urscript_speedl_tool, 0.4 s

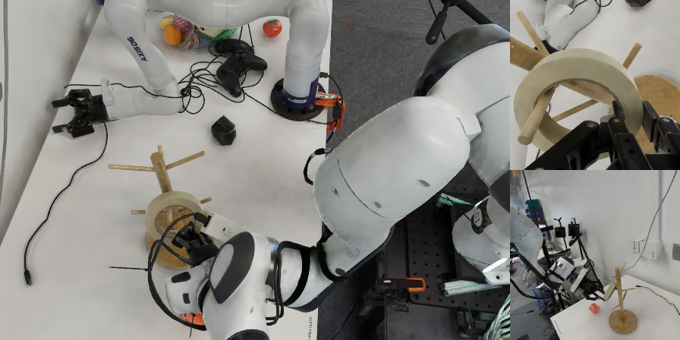R -122 891 411, -32 55 77, 75 65 -14, 22. Camera 1066, 0 85 53, 100 0 0

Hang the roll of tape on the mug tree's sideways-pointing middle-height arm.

speedl(in_tool([-0.001, 0.000, -0.001, -0.01, 0.00, 0.00]), a=5)
rq_move(255)
